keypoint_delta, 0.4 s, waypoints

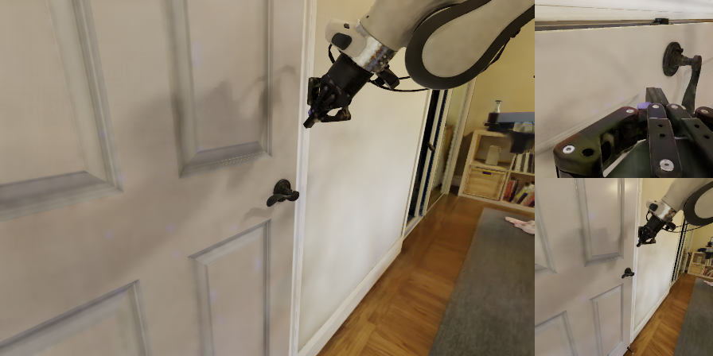R 98 72 624, -47 75 47, 51 66 -54, 0. Camera 382, 0 32 95, 100 0 0

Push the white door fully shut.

R455504544490491501490493503
